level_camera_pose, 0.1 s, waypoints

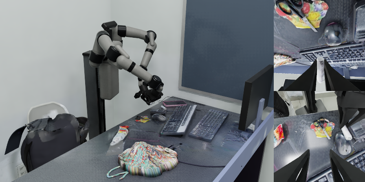R 85 667 1619, -33 84 43, 74 -5 67, 38. L 88 722 1723, 36 83 -43, 73 4 68, 12. Camera 839, 0 34 94, 100 0 0
R521667655467584543574495567038 L522680681536583457573504568012

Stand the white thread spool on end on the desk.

R522662650463574557583498556040 L514679670538573443582502557000
